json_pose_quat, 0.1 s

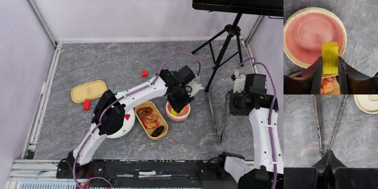R 216 -336 157, 47 0 -88, 0 -100 0, 0. L 261 -126 83, 3 -41 -91, -91 -40 15, 24. Camera -169 7 969, 49 3 -87, 1 -100 -3
{"right": {"position": [0.216, -0.336, 0.157], "rotation": [0.001, 0.970, 0.000, 0.243], "gripper": 0.000}, "left": {"position": [0.261, -0.126, 0.083], "rotation": [0.168, 0.827, -0.522, 0.123], "gripper": 0.024}}

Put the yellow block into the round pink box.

{"right": {"position": [0.215, -0.336, 0.157], "rotation": [0.002, 0.970, 0.000, 0.242]}, "left": {"position": [0.268, -0.144, 0.100], "rotation": [0.187, 0.814, -0.525, 0.164], "gripper": 0.000}}
